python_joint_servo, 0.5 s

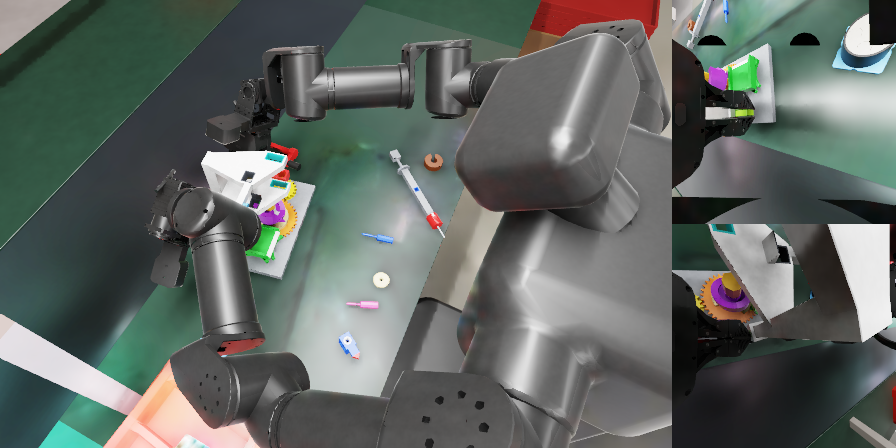R joints -51 -28 51 -71 1 30 70, 567 -83 49, 5 50 -86, 100 -7 1, 0. L joints -54 11 -56 -73 161 -54 72, 545 2 38, 4 -41 -91, 99 13 -1, 13. Camera 101 321 886, 25 -46 -85, -88 -47 0
right.servo_j([-0.897, -0.489, 0.897, -1.232, 0.009, 0.520, 1.226])
right.gripper.move(0.000)
left.servo_j([-0.947, 0.195, -0.974, -1.270, 2.814, -0.934, 1.251])
left.gripper.move(0.013)

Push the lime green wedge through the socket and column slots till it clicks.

right.servo_j([-0.897, -0.489, 0.895, -1.231, -0.002, 0.503, 1.242])
left.servo_j([-0.950, 0.206, -0.971, -1.265, 2.812, -0.942, 1.252])
left.gripper.move(0.000)
